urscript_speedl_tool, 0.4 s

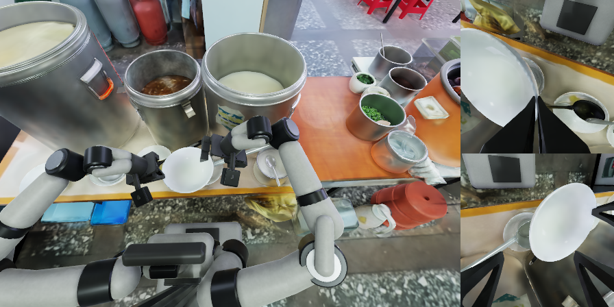R -31 516 264, -44 90 -2, -90 -44 -2, 89. L -208 568 236, 39 91 11, -87 41 -27, 2. Base. Camera 807, 2 87 49, 100 -2 0

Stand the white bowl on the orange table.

speedl(in_tool([-0.006, -0.022, 0.032, 0.05, 0.03, 0.03]), a=5) # right
rq_move(123) # right
speedl(in_tool([0.000, -0.001, 0.000, 0.00, 0.00, 0.00]), a=5) # left
rq_move(255) # left
set_base([0.000, 0.000, 0.000])
